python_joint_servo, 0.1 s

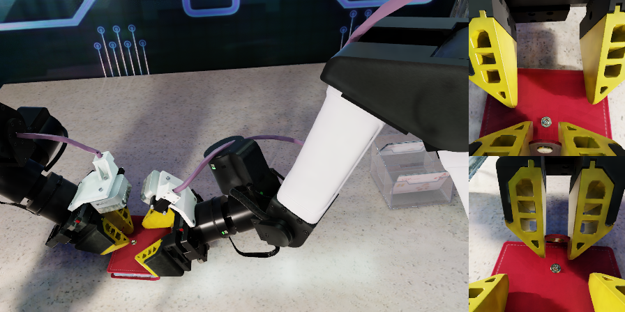R joints 49 122 48 47 -34 -17, 233 118 28, 4 93 -37, 100 -4 0, 60. L joints -8 97 45 -35 44 86, 242 153 35, -7 -69 -72, -99 10 -1, 21. Camera -125 -4 495, 75 -3 -66, -7 -100 -4
right.servo_j([0.862, 2.133, 0.831, 0.828, -0.601, -0.296])
right.gripper.move(0.060)
left.servo_j([-0.139, 1.696, 0.791, -0.609, 0.775, 1.502])
left.gripper.move(0.021)

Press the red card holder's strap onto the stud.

right.servo_j([0.870, 2.138, 0.837, 0.789, -0.583, -0.295])
right.gripper.move(0.061)
left.servo_j([-0.145, 1.702, 0.785, -0.617, 0.781, 1.501])
left.gripper.move(0.019)
